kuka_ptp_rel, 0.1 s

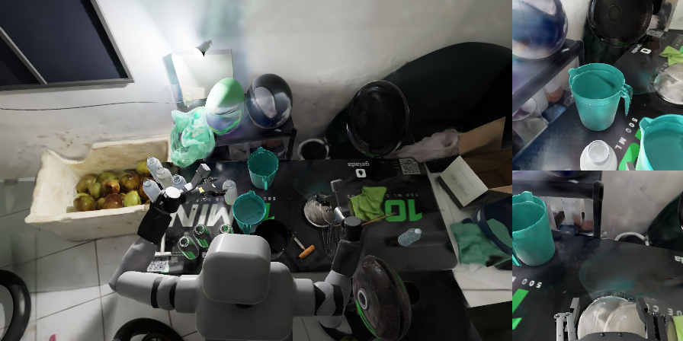R joints -6 16 24 -116 -12 53 49, 468 -325 243, 79 20 -58, 26 -96 1, 70. L joints -13 47 21 -104 -32 38 -31, 496 156 234, 55 -60 -57, -74 -67 0, 69. Camera -93 -30 1448, 48 2 -87, 4 -100 0

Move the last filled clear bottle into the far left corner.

L: PTP_REL {A1 0.00, A2 -0.11, A3 0.09, A4 0.06, A5 0.07, A6 -0.06, A7 0.02}
L: GRIP(70.4)
